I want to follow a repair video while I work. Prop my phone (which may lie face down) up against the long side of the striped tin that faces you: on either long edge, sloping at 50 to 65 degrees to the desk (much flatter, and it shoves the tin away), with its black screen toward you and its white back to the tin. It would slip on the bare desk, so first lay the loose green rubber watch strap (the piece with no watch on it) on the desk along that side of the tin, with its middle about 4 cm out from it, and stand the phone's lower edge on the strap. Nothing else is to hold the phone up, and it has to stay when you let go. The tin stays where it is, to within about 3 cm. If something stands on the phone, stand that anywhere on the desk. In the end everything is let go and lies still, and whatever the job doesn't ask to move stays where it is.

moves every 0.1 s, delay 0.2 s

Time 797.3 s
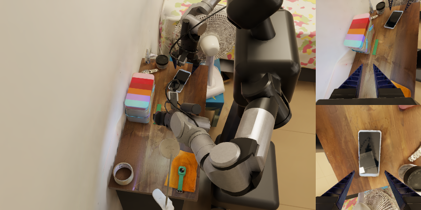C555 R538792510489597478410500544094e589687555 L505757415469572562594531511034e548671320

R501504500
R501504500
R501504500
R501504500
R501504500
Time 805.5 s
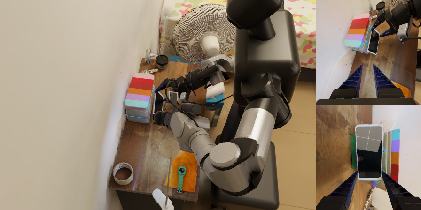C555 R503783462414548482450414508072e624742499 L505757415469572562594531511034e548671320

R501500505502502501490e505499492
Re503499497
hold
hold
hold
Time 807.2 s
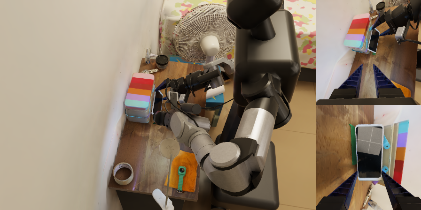C555 R503786465413548487451413506072e624742498 L505757415469572562594531511034e548671320

R498502499
R499503500
R499503500
R498503500500501500490
R497502500e493501506
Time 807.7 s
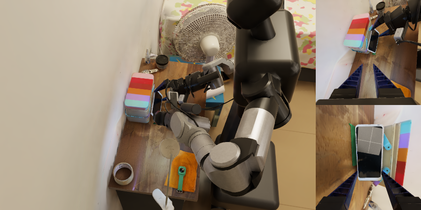C555 R502787465413548487451413506072e622742501 L505757415469572562594531511034e548671320

R497502500e492500509
R499502499
R499502499
R499503500
R498503500
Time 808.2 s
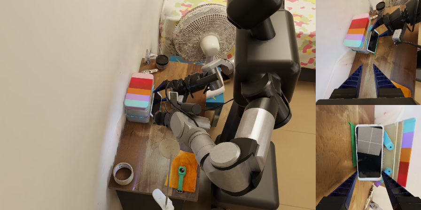C555 R501788465413548488451413507072e620742502 L505757415469572562594531511034e548671320

R497502500
R497501500e493500507
R498501500e493500508
hold
R500502500
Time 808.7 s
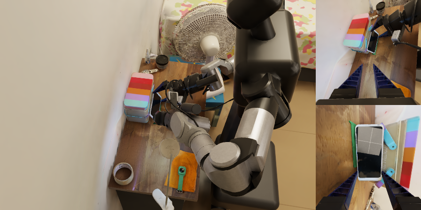C555 R500790465413548488451413507072e618743503 L505757415469572562594531511034e548671320

R500502500
R500502500
hold
R500502500
R500502500e496500505
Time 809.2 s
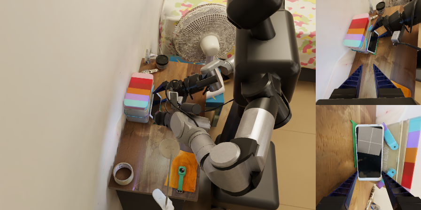C555 R500790465413548488451413507072e618743504 L505757415469572562594531511034e548671320

R500500500
R500500500500500500490
hold
hold
R500500500500500500514
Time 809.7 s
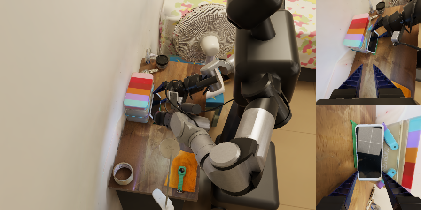C555 R500791465413548488451413508072e617742505 L505757415469572562594531511034e548671320

R500501500500500500507
R503501500
R505501500
R508499500
R511497499
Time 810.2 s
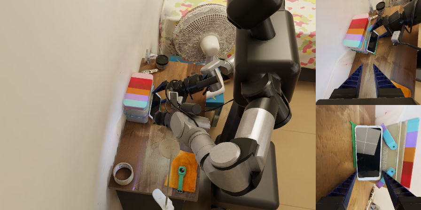C555 R501790464413547488452413508078e617742506 L505757415469572562594531511034e548671320

R509485501500495500500
R507474503500491500500
R504467505500490501500
R505468502500489501500
R502481502500494501500
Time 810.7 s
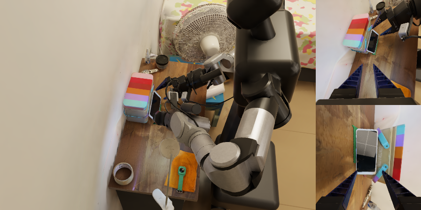C555 R505783465415548480450413504078e619739513 L505757415469572562594531511034e548671320

R500493500
hold
hold
hold
hold
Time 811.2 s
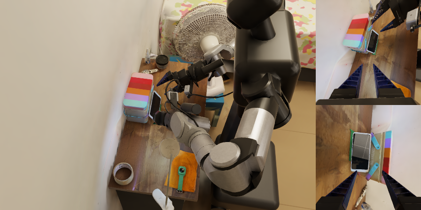C555 R506777466416547474451413500078e617735522 L505757415469572562594531511034e548671320

hold
hold
hold
hold
hold
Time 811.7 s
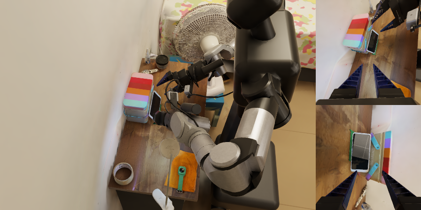C555 R506777466416547474451413500078e617735522 L505757415469572562594531511034e548671320

hold
hold
hold
hold
hold
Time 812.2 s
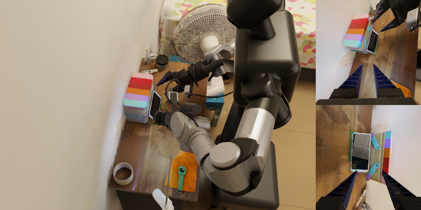C555 R506777466416547474451413500078e617735522 L505757415469572562594531511034e548671320

done
